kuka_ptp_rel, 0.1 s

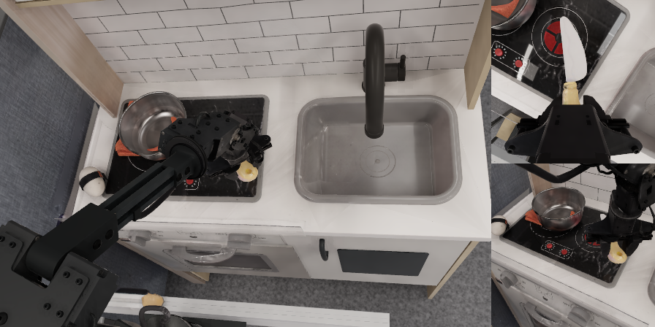R joints -19 2 35 11 47 -58, 268 -65 135, 14 10 -99, 53 -85 -1, 29. Camera 6 -251 764, 37 26 -89, 12 -97 -23

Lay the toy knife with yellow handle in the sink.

PTP_REL {A1 -1.31, A2 0.63, A3 -1.15, A4 -1.06, A5 -0.38, A6 6.91}
GRIP(0.0)
